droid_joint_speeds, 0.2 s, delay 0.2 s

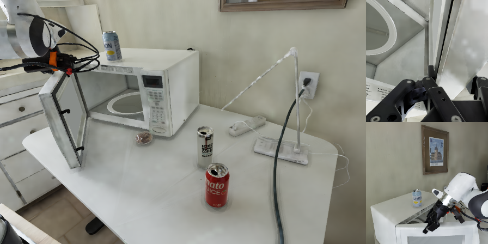R joints 8 8 31 -135 -4 179 -5, 495 431 290, 42 44 -80, -73 68 -1, 43. Camera 10 -386 504, 76 42 -49, 46 -89 -5

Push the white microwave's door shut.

[0.88, 0.00, -0.90, 0.15, -1.33, -0.16, 1.66, 0.96]
